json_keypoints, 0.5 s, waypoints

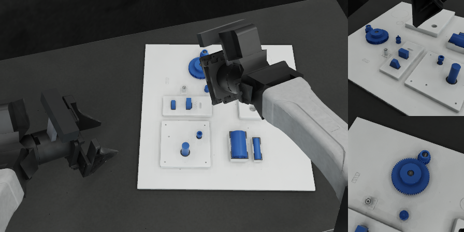R 518 -191 80, 63 8 -77, 11 -99 -1, 32. L 471 76 90, 25 -88 -41, -96 -28 1, 73. Camera 169 6 763, 42 -11 -90, -27 -96 -1
{"right": {"points": [442.5, -200.2, 172.4, 515.6, -165.4, 80.1, 521.4, -217.0, 79.8]}, "left": {"points": [441.0, 180.9, 139.2, 426.4, 62.8, 90.3, 515.9, 88.7, 89.6]}}

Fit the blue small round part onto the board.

{"right": {"points": [489.1, -193.8, 128.6, 562.1, -158.8, 36.1, 568.0, -210.9, 36.0]}, "left": {"points": [441.0, 181.1, 139.2, 426.4, 62.9, 90.3, 516.0, 88.9, 89.6]}}
